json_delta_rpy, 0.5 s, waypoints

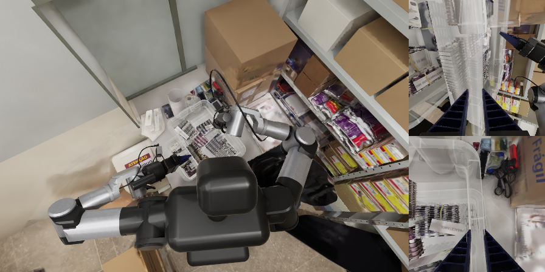R 455 -80 217, 47 18 -86, 49 -87 8, 21. L 262 100 229, 45 -77 -46, 22 -40 89, 24. Camera 20 26 1229, 33 -1 -95, -9 -100 -2

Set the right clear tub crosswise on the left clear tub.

{"right": {"position": {"x": -2.1, "y": 32.5, "z": -15.8}, "rotation": {"roll": 0.5, "pitch": -0.1, "yaw": 2.6}, "grip": 0.03}, "left": {"position": {"x": -7.7, "y": 26.6, "z": -20.5}, "rotation": {"roll": 0.6, "pitch": 0.5, "yaw": 2.5}, "grip": 0.07}}
